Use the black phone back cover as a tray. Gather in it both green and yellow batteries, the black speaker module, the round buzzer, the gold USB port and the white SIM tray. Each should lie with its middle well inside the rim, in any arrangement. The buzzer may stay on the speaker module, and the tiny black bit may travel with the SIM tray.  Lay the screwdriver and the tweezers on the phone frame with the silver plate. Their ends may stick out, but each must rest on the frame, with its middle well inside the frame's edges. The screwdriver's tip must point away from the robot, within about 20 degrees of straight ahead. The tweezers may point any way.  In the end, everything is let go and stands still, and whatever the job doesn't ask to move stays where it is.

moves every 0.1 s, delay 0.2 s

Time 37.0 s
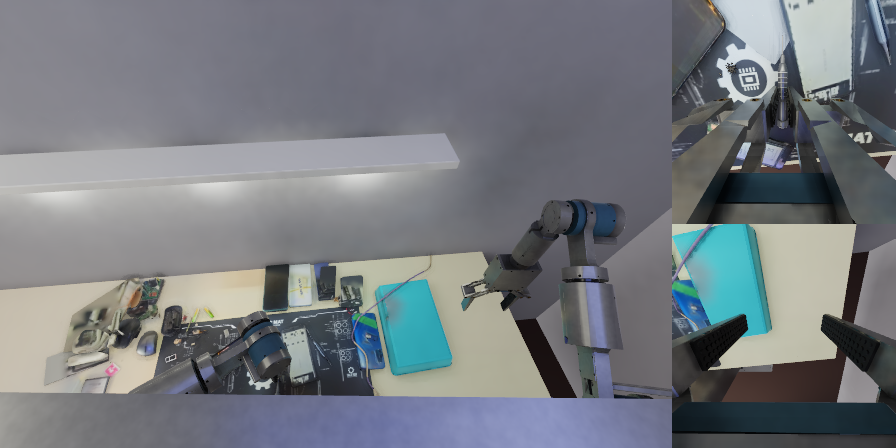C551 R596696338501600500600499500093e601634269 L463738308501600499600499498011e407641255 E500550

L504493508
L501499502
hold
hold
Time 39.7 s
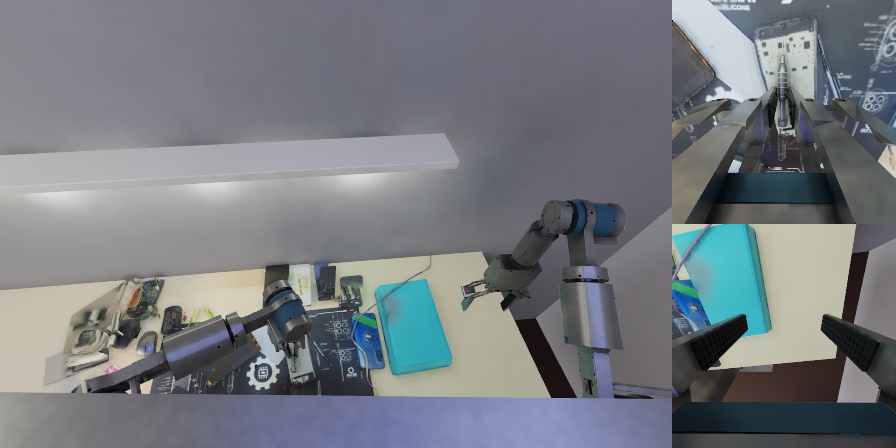C551 R596696338501600500600499500093e601634269 L472737324499600499599501511018e414634274 E500550

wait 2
L500491500
L500481500
L508481500500491500500
L515485501500483500500
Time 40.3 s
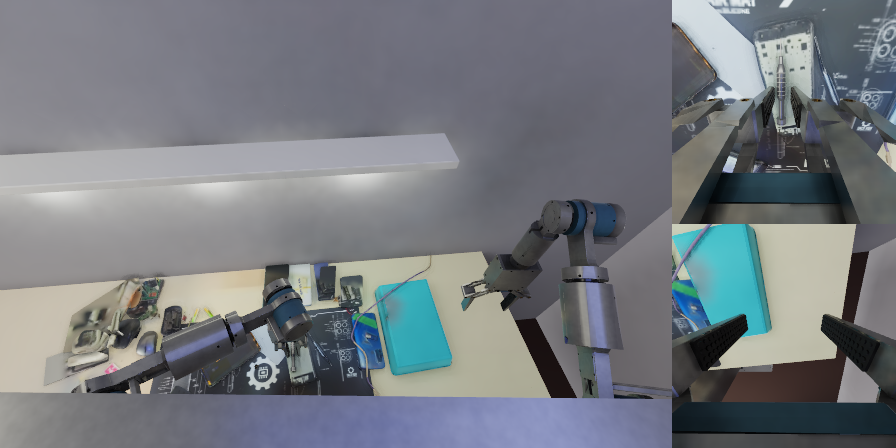C551 R596696338501600500600499500093e601634269 L472735324500600500599500511022e415634274 E500550

L510491501500490500500
L503498500
hold
hold
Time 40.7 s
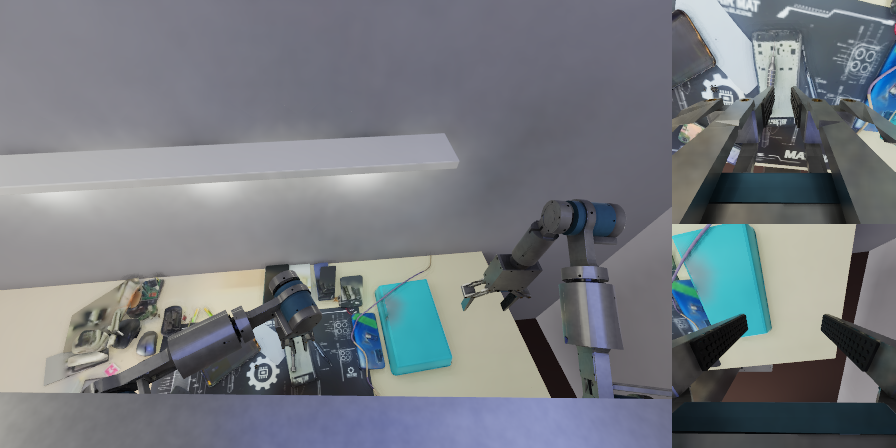C551 R596696338501600500600499500093e601634269 L477729324500600500597500525022e418633274 E500550

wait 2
L505502500500498500500e503499502
L518506501500492500500e512494508
L530510502500485499500e522489513
L535511503500483499500e526485515
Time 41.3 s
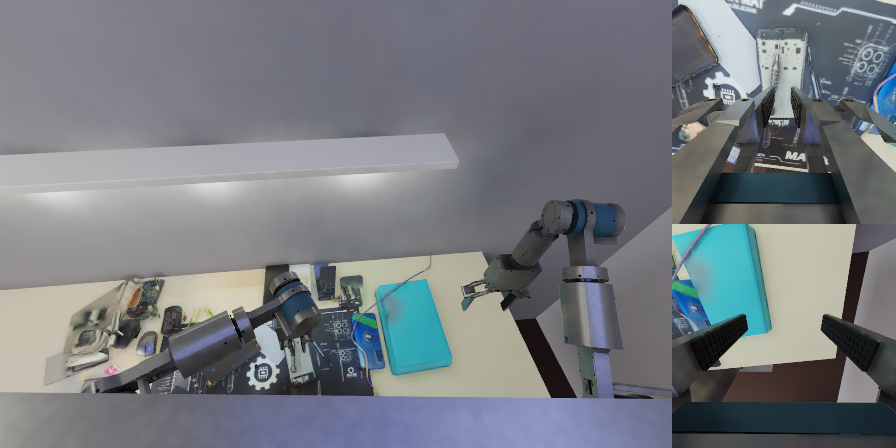C551 R596696338501600500600499500093e601634269 L476730324499600499596501527022e418633274 E500550

L530509503500485500500e525484515
L519504503501490500500e517489510
L508501502500496500500e507496504
hold
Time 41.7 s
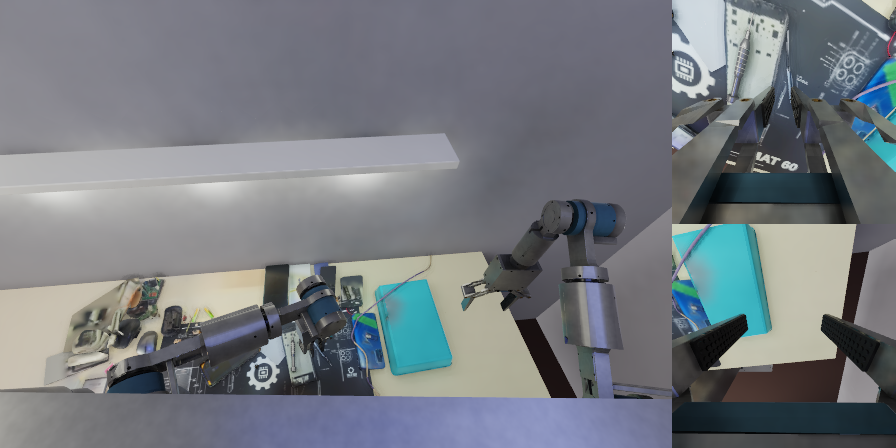C551 R596696338501600500600499500093e601634269 L489734325500600499586501551022e428627280 E500550

hold
hold
hold
L502501500
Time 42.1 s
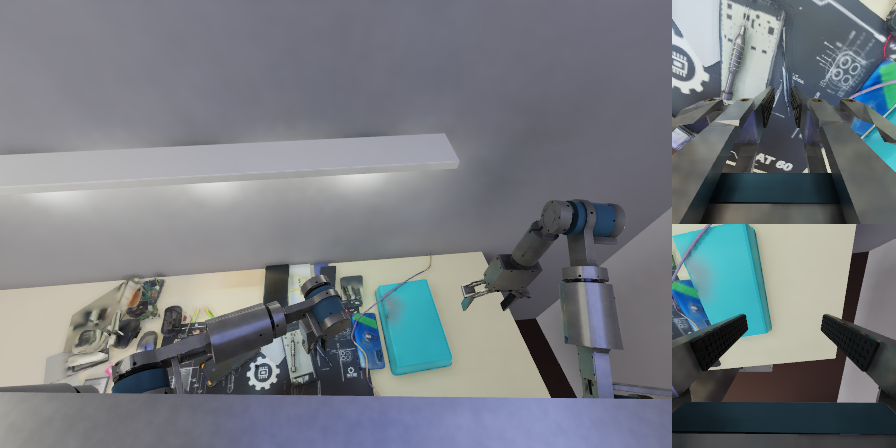C551 R596696338501600500600499500093e601634269 L490734325499600499585501552022e430626281 E500550

L504502500500498500500
L504502501
L504502501500498500500
L504502501
L504501501500498500500
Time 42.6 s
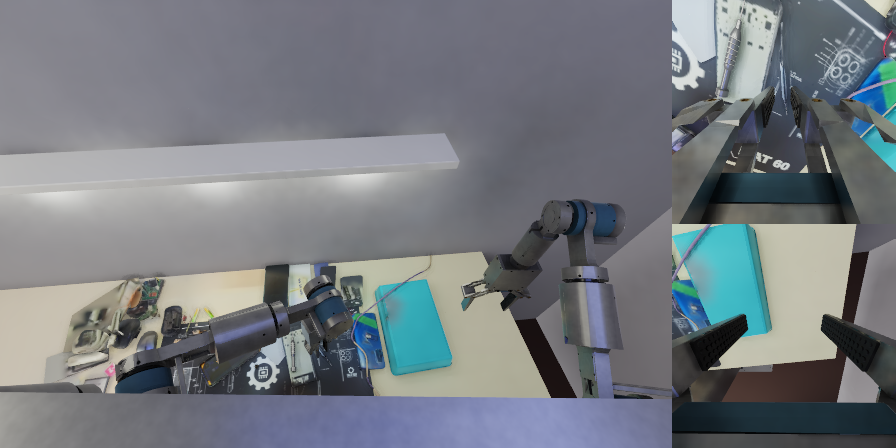C551 R596696338501600500600499500093e601634269 L492735325500600499584501554022e432625281 E500550

L504501501
L503503500500499500500
L503503500500498500500
L503502500
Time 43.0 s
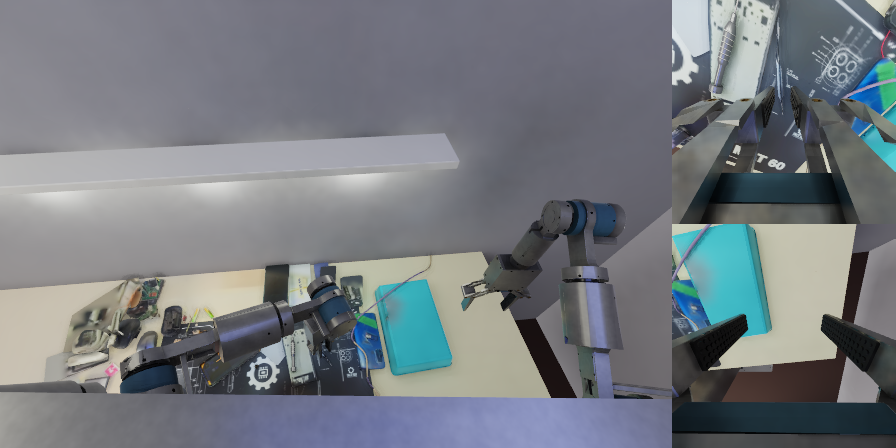C551 R596696338501600500600499500093e601634269 L494735325500600499583501556022e434624281 E500550

L502503501
L501504500
L500503500
hold
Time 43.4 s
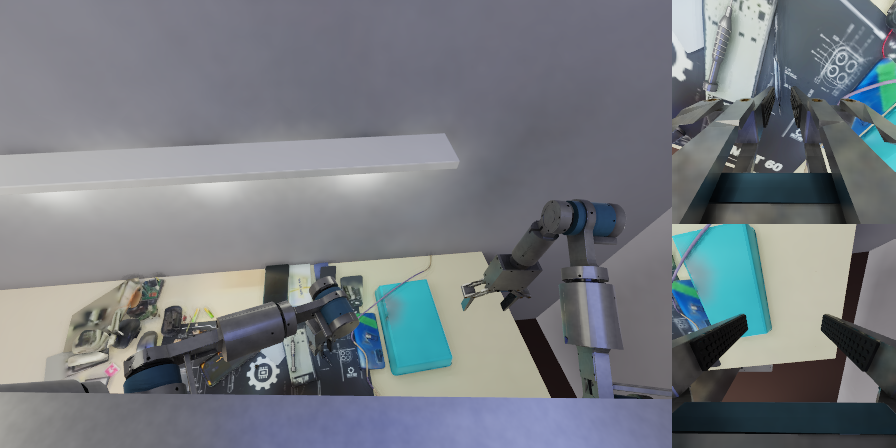C551 R596696338501600500600499500093e601634269 L494737325500600499582501558022e435624281 E500550

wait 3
L499502500
L498503499500501500500
L497503498500502500500
L497503498500502500500
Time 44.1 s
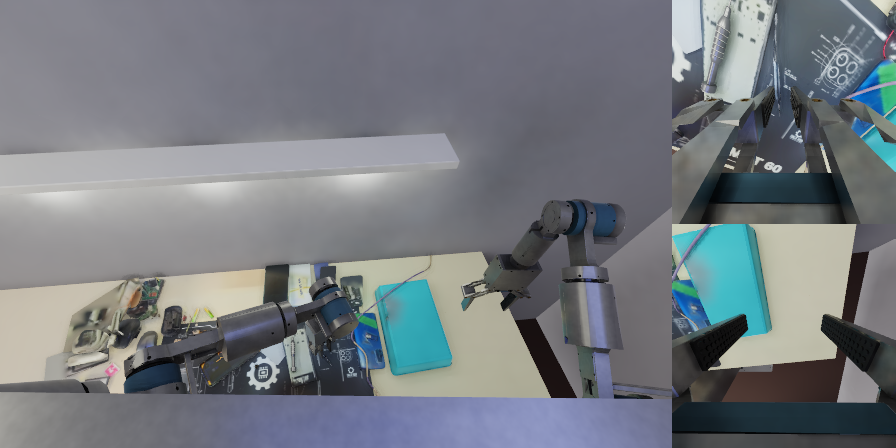C551 R596696338501600500600499500093e601634269 L494737325500600499582501558022e435623282 E500550

L497504498500502500500
L498503499
L499503500
L500504500
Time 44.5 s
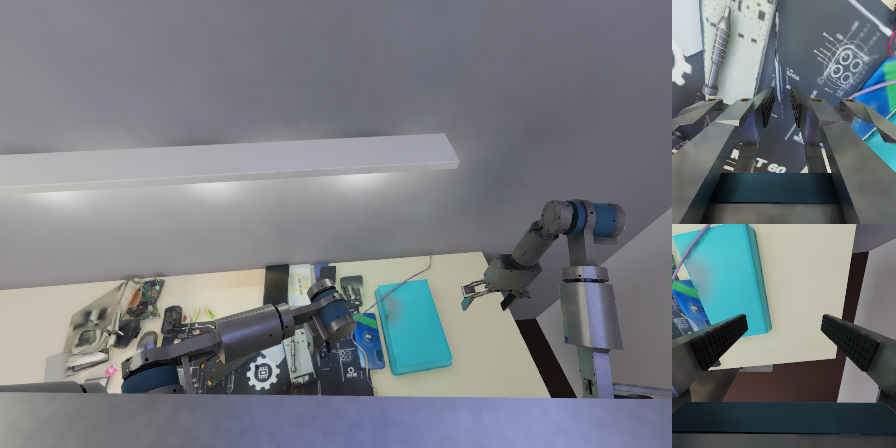C551 R596696338501600500600499500093e601634269 L493738325500600499583501555022e434624281 E500550

L500504500
L500503500
L500502500
L500502500
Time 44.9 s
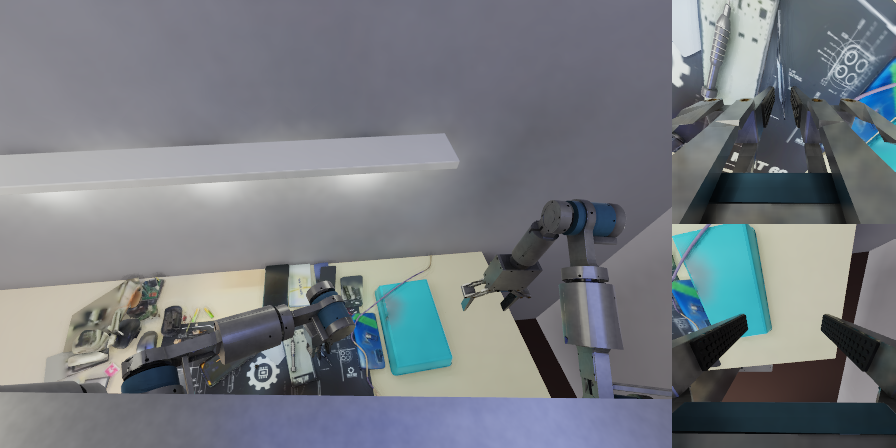C551 R596696338501600500600499500093e601634269 L493740325500600499583501555022e434624281 E500550

hold
hold
hold
hold
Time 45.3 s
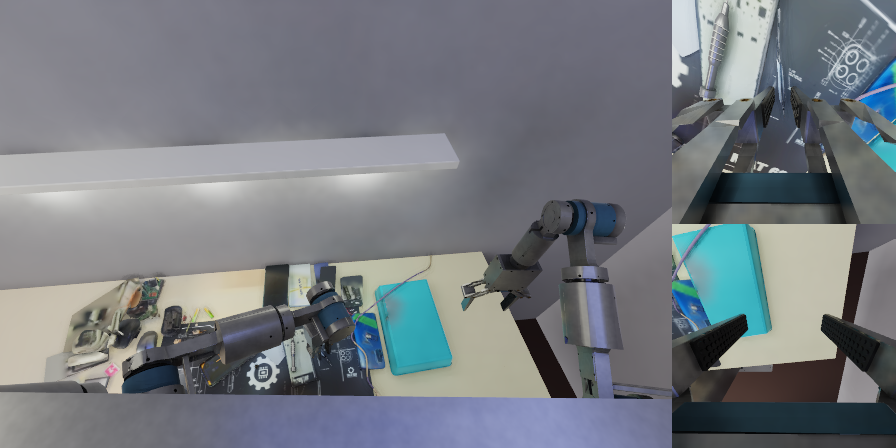C551 R596696338501600500600499500093e601634269 L493740325500600499583501555022e434624281 E500550

L500501499500500500495
L500500500500500500495
L500500500500500500490
L500501500500500500491
L500501500500500500492
L500500500500500500494
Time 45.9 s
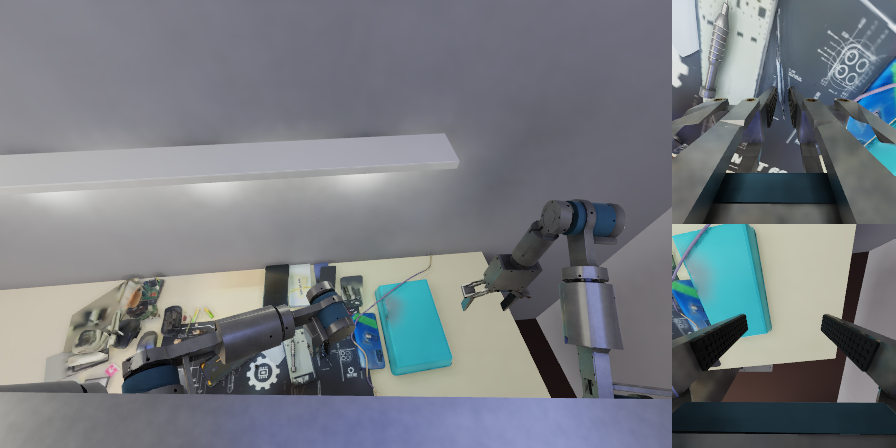C551 R596696338501600500600499500093e601634269 L493740325500600499583501555014e434624281 E500550

L500501500500500500495
L500501500500500500495
L500500500500500500495
L500500500500500500495
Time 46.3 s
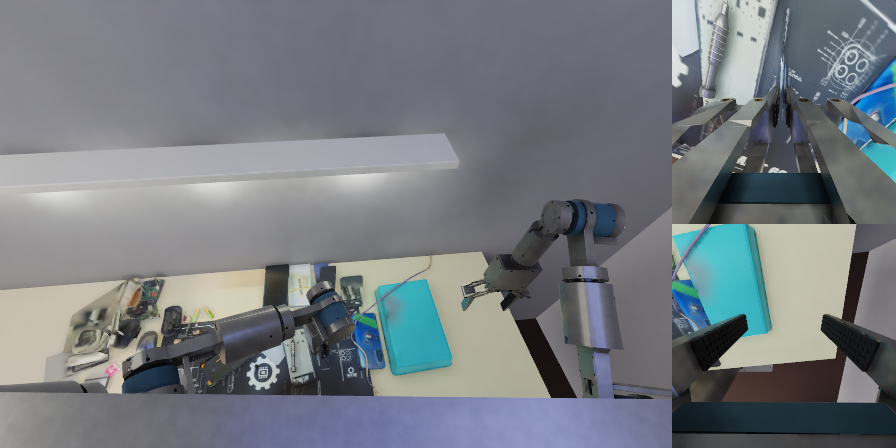C551 R596696338501600500600499500093e601634269 L493740325500600499583501555007e434624281 E500550

L500489500500500500505
L500477500
L495479497500502500500
L488487494500503500500
L491495496
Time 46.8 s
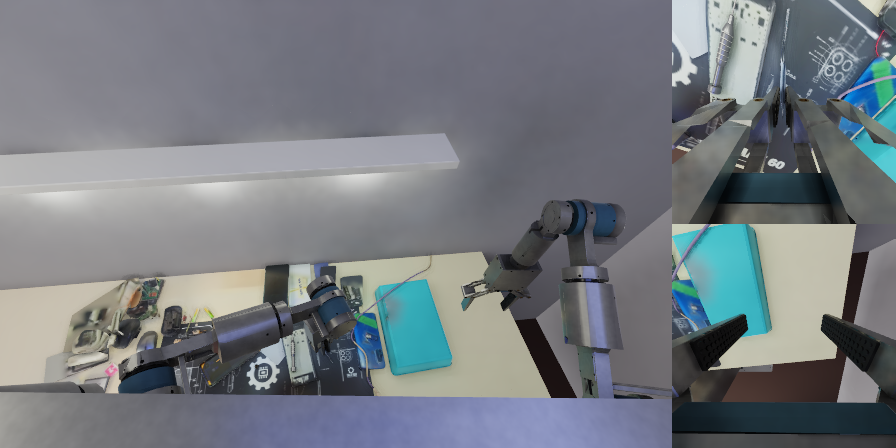C551 R596696338501600500600499500093e601634269 L494734325501600500584500554007e432625281 E500550

L498500499
hold
hold
L497500498500503500500e498503498
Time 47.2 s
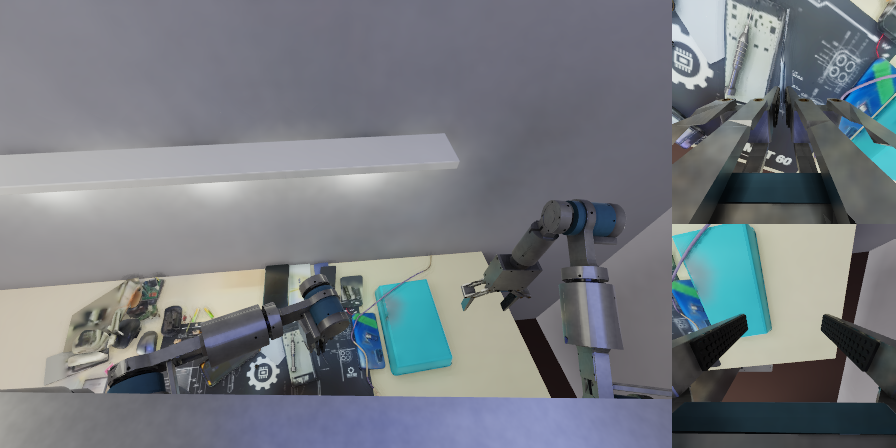C551 R596696338501600500600499500093e601634269 L491731324500600500585500553007e428628279 E500550

L491500495500509500500e492507493
L483500492500515500500e485512488
L479500491500518500500e482513486
L479499491500516501500e483512486
L484499493500510501500e489508490
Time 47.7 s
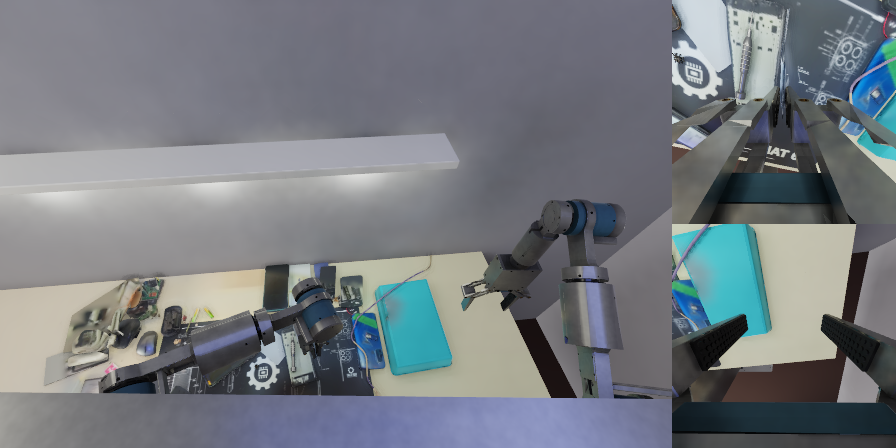C551 R596696338501600500600499500093e601634269 L487731321501600500593499537007e424631276 E500550

L494501497500504500500e495504496
hold
hold
hold
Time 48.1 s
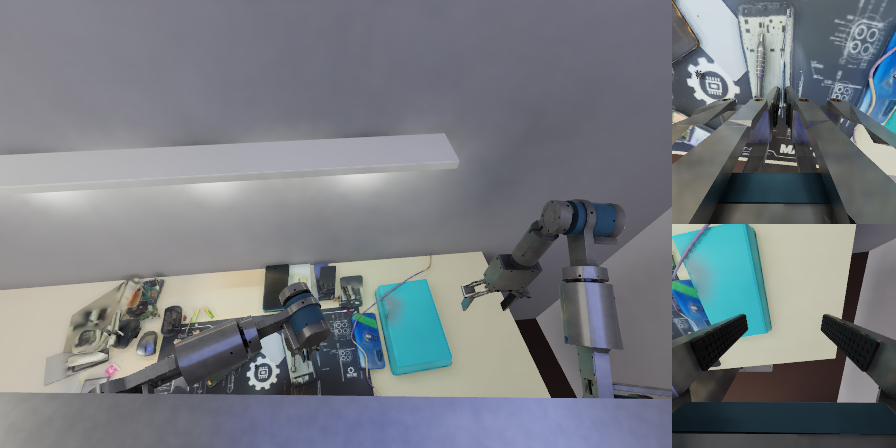C551 R596696338501600500600499500093e601634269 L482730319500600500597500524007e420633273 E500550

hold
L498504500
L496509499
L497511499
L498511499
L499508499
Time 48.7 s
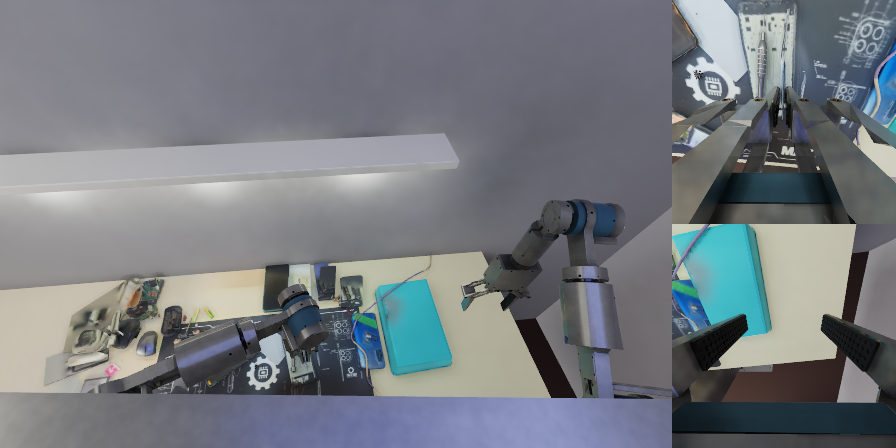C551 R596696338501600500600499500093e601634269 L481732319500600499597500524007e420634273 E500550

L499507499
L500506500
L500506501
L500504500e504502496
